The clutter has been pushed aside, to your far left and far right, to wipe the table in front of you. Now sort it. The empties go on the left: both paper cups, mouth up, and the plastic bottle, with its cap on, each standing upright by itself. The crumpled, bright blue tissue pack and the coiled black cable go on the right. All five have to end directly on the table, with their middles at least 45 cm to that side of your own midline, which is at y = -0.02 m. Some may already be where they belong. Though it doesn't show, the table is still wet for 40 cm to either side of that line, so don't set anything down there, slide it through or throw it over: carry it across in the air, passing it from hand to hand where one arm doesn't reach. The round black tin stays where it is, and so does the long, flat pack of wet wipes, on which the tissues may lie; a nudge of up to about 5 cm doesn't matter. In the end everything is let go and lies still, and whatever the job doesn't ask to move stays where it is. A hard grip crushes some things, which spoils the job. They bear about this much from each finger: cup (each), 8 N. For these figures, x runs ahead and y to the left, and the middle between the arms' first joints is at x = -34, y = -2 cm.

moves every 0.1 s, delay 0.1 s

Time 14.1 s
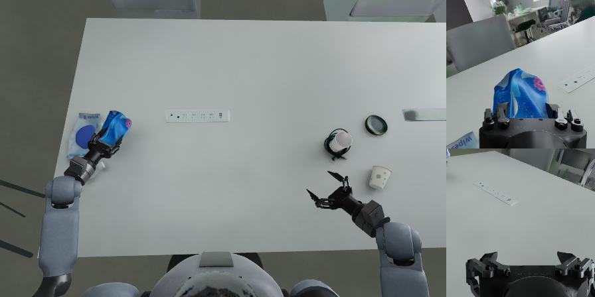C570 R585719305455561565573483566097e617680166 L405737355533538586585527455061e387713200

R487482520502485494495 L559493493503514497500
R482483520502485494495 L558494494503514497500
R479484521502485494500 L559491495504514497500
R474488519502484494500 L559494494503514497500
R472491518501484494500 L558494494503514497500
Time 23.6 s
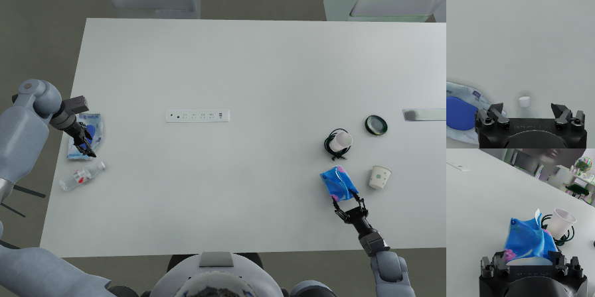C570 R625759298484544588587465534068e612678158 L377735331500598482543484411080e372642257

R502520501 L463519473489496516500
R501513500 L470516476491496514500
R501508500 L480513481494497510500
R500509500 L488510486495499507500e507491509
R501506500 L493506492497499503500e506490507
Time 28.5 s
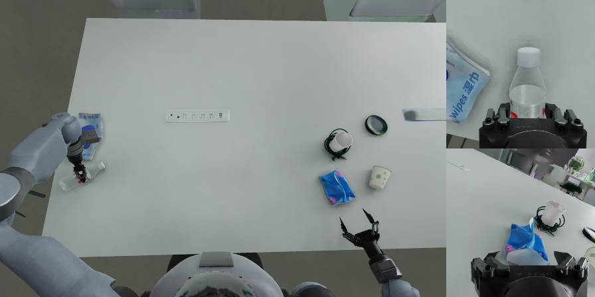C570 R629753279484543589587464533087e603670147 L359765314479592468551482416055e377642265

L500481501
L500483501e502483499
L500487500e504484501
L499488501
L500490501
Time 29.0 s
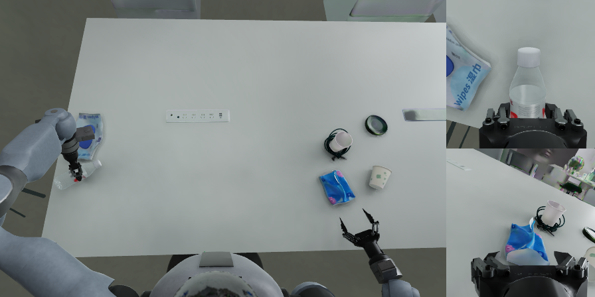C570 R629753279484544589587464533087e603670147 L358758314479592468551483416055e378636265

Re496505498 L500492501
Re496505498 L500493500e505488503
L500493500e506487504
L499492501
L500493501
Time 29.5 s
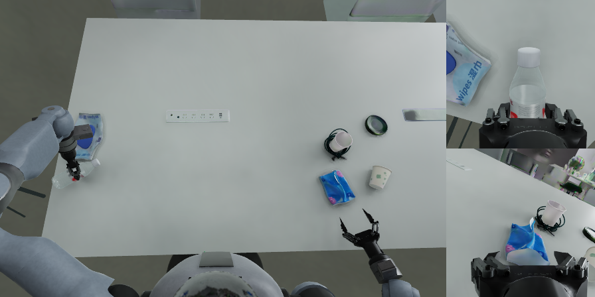C570 R629753279484544589587464533087e602671147 L358754314479593468551483416055e379632265

L501496501
L500498501e505493504
Le505493504
L499498501
hold
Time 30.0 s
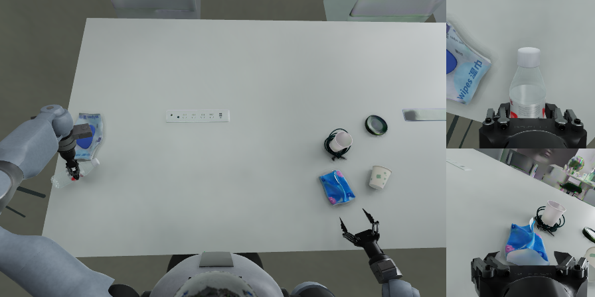C570 R629753279484543589587464533087e603671147 L359753314479592468551483416055e379630265

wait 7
R502498509499503501500 L500497506504498498500
R504495518499506502500 L500495513507497495500
R507489532499510502500 L499491519512495491500
R510487539498513503500 L499488524515493489500
R512482545499515504500 L498486523518492487500e482501467
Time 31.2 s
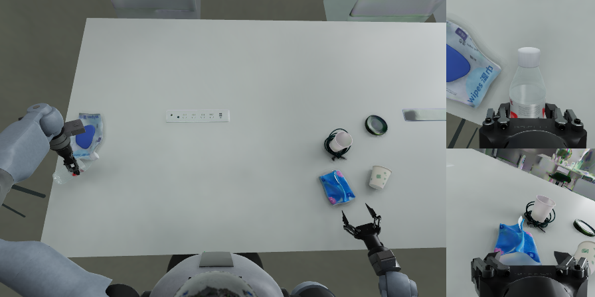C570 R634751289496547588593468521087e604674150 L359750321492598481555488417055e375631257

R517481546499517504500 L499486523519492486500
R521481543498518504500 L498487516519492487500
R524481539497519504500 L500488513519492486500
R527485530497520504500 L503489509519492485500
R528488523498520504500 L502490507519492486500
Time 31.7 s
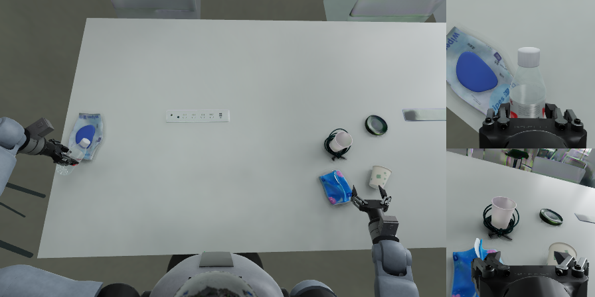C570 R648743307524552582596476488087e609684159 L359744329519597515565500424055e365637236

R529498511498521505500 L503492502519492486500
R527505503497520505500 L503493499519492486500
R522511494497517505500 L503494494519492485500
R519514490498515504500e505502508 L503495491519492485500
R513516488498511503500e510490504 L503497487519492486500
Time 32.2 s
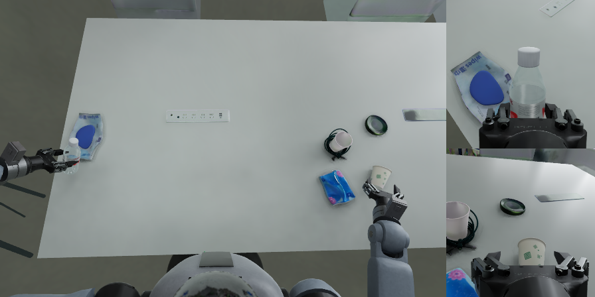C570 R663745307546558567588483455087e610694167 L360742328538578549576504435055e361653210

R508514490497506501500 L503498484519492486500
R503510494498503501500 L503501480519492486500e512523458
R500506498e512484502 L502503476518492486500e513516464
R499504499e515477501 L501508473514493488500
R499504498 L501509475512494490500
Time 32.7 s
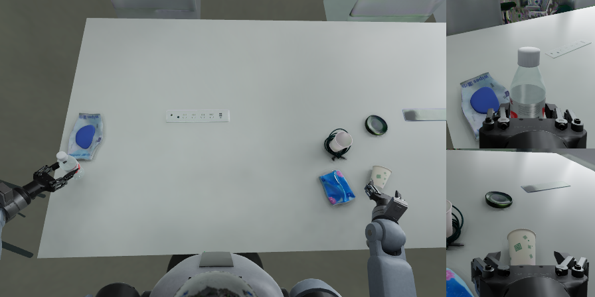C570 R665747305549559564585483451087e614690168 L362742317546547576585502447055e365667190

R499505497 L500505483509495493500
R499504498e509485502 L499504488506496495500
R499503499e510484502 L499501494504499498500
R500502499 L498502497
L498500500
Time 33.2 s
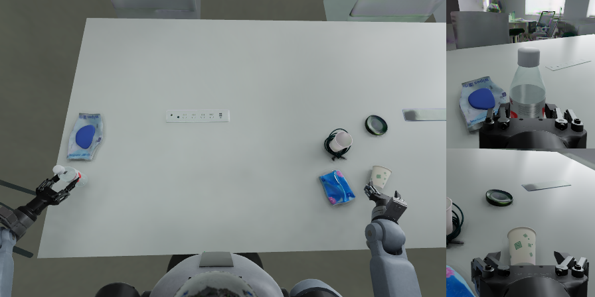C570 R665748304548560564586482451087e617685168 L362744312546535582587500451055e369674183

hold
hold
hold
hold
hold
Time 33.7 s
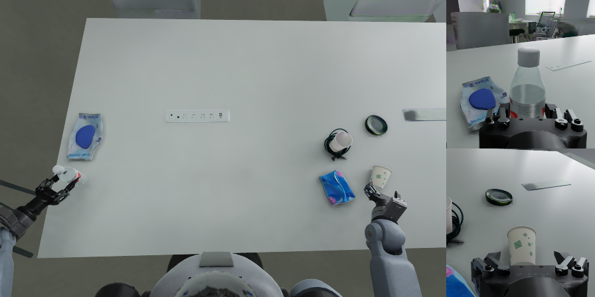C570 R665748304549560563586482451087e617684168 L362744312546535582587500451055e369675183

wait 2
L499509499500499500509
L498519499
R502507504 L499523498
R505513508500499500500e512490512 L498519499
R509522514500498500500e516491519 L499514500
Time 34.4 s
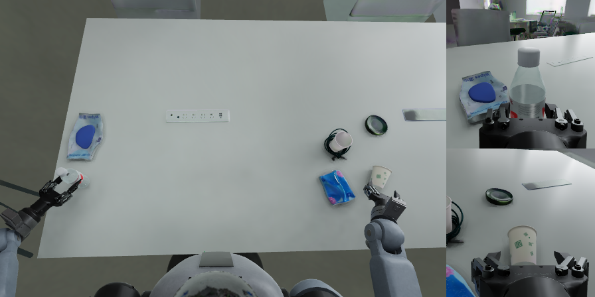C570 R666751306548560564586483452087e619684171 L361751312545535582588500452055e369677185

R512528516499497500500 L499512499
R509520510 L500507499
R511515513 L500505498499500499514
R513519521 L501505497
R511514516 L500504498499500499496
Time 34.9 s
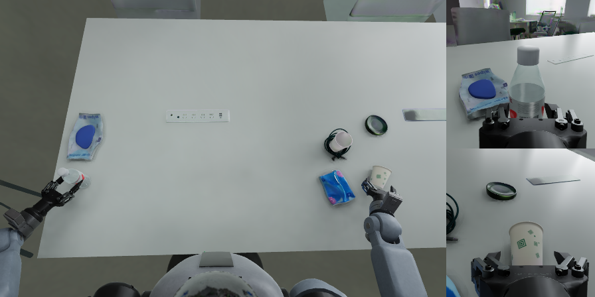C570 R671762314546560565587483454087e625683180 L361753312545535582588500452066e369679187

R510511511500500500495 L500502499500500500495
R508511513500499500495 L500502499500500500495
R507507508500500500495 L501501500500500500514
R503501503500500500495 L501500500500500500514
R500500501500500500495 L500500500500500500511
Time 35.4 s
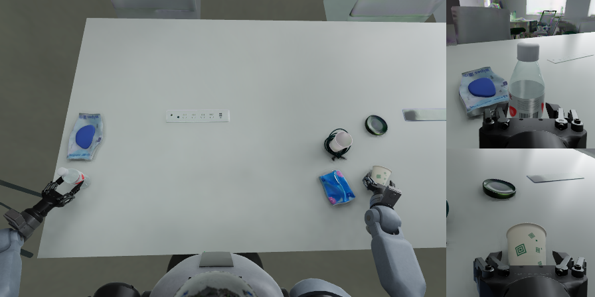C570 R674765318546561565587483454081e627685186 L361754312545535582588500452071e369679187

R499500501501500500495
R499500501500500500495
R500500500500500500495
R500499501500500500495
R500499501500500500495
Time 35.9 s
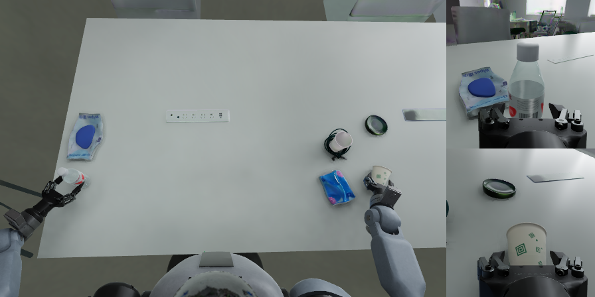C570 R674766318546560565587483454073e627685186 L361754312545535582588500452074e369679187

R500500501500500500495
R500500500500500500495
R500500500500500500495
R500500500500500500495
R500500500500500500495
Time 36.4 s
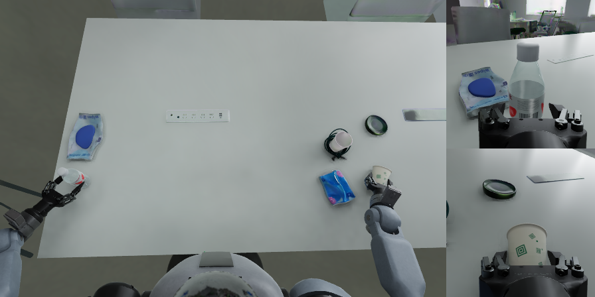C570 R674765318546560565587483454066e627685186 L361754312545535582588500452074e369679187

R500500500500500500495
R500500500500500500495
R500500500500500500495
R500500500500500500495
R500500500500500500495
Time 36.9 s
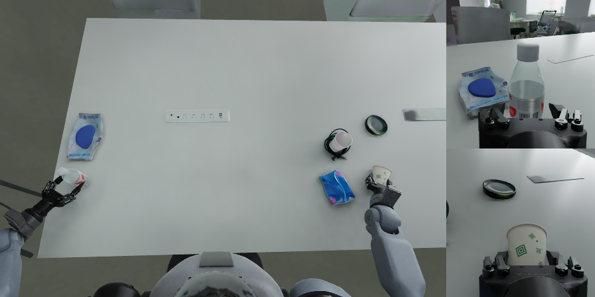C570 R674765318546560565587483454062e627685186 L361754312545535582588500452074e369679187

R500495500500500500509
R500490500
R500482500
R500478502
R500481502
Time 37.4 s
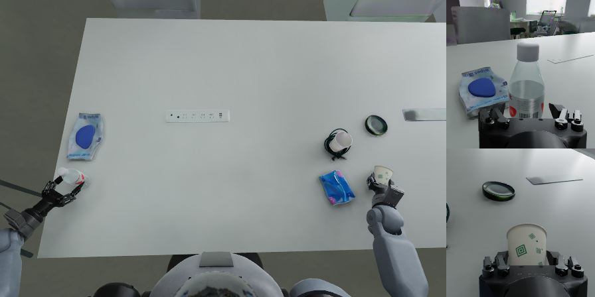C570 R674761318546561565587483454062e627684185 L361754312545535582588500452074e369679187

R500484502
R500487501
R500488502
R500490501
R500490501
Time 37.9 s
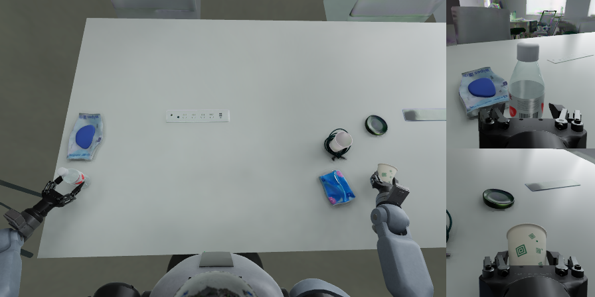C570 R674755318546561565587483454062e627682183 L361754312545535582588500452074e369679187

R500491501
R500492501
R500492501
R500494501
R500496501
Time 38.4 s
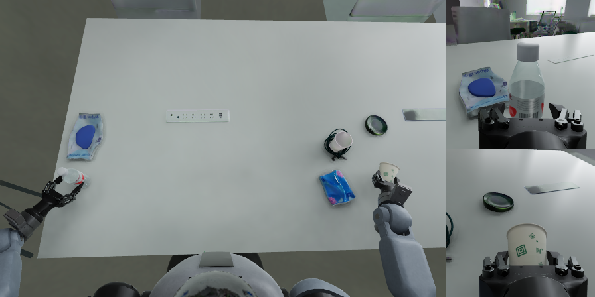C570 R674752318546561565587483454062e627681183 L361754312545535582588500452074e369679187

R501497500e502494501
R501497501e502494501
R501498501
hold
hold
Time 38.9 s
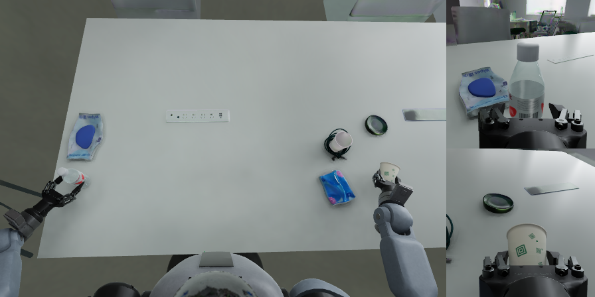C570 R674752318546560565587483454062e627679182 L361754312545535582588500452074e369678185

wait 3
R489495501501496501500 L495496490
R479491502503492501500 L490492480
R465487501504488502500 L484485470
R455486500504486504500 L481479465
R447484502505485504500 L487468469499500499500
R442485502505485503500 L494460475498500498500
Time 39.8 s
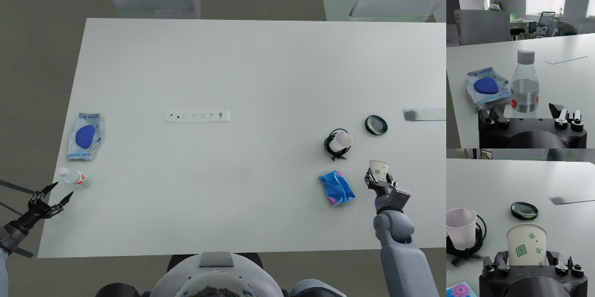C570 R656745320528557577596490473062e625677176 L354745298545535582588498452074e371673178

R439488501505485503500 L513454492498501496500
R439489502505485503500 L527453504497502494500
R440491501504486503500 L538453510496503493505
R439492501504486503500 L540455510496503493505
R436495501504486504500e497504497 L543460510496503492506e504481489
